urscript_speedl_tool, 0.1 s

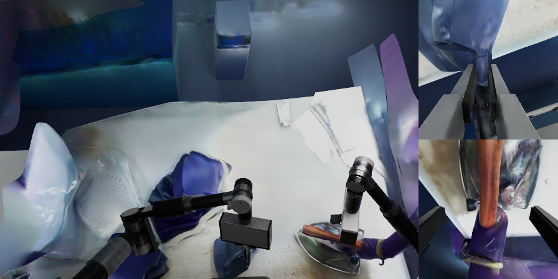R 443 1169 234, 20 95 -24, 30 18 94, 76. L 114 1179 159, 9 85 -53, 94 -24 -23, 9. Camera 1337, -1 90 44, 100 1 0

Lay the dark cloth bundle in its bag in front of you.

speedl(in_tool([0.000, 0.000, 0.000, 0.00, 0.00, 0.00]), a=5) # right
rq_move(19) # right
speedl(in_tool([0.051, 0.092, 0.226, -0.59, 0.20, 0.30]), a=5) # left
rq_move(255) # left
